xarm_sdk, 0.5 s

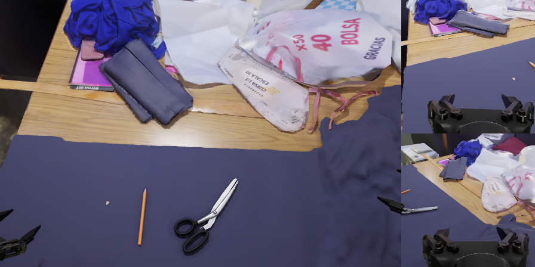R 428 -402 218, 48 67 -56, 80 -60 -2, 89. L 286 458 109, 74 -30 -60, -36 -93 2, 89. Camera 127 2 1003, 44 4 -90, 10 -99 0
right.set_servo_cartesian([427.9, -401.8, 217.7, -177.8, -55.7, 51.5])
right.set_gripper_position(850)
left.set_servo_cartesian([286.0, 458.2, 108.6, 177.6, -52.9, -19.3])
left.set_gripper_position(850)

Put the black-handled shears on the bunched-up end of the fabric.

right.set_servo_cartesian([464.7, -149.5, 193.7, -185.9, -48.1, 89.4])
